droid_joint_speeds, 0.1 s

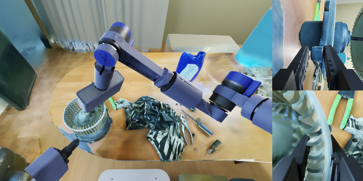R joints -14 110 34 -75 42 102 28, 424 136 176, 21 27 -94, 71 -70 -5, 16. L joints 122 110 -81 -130 -52 37 -13, 296 242 63, 85 -48 -22, 19 -11 98, 15. Base. Head 0 52. Camera 133 0 612, 63 -2 -78, -1 -100 1

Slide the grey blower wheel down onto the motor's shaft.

[-0.01, 0.02, 0.00, 0.09, -0.03, -0.07, -0.02, 1.00, 0.00, 0.00, 0.00, 0.00, 0.00, 0.00, 0.00, 0.94, 0.000, 0.000, 0.00, 0.00, 0.00]
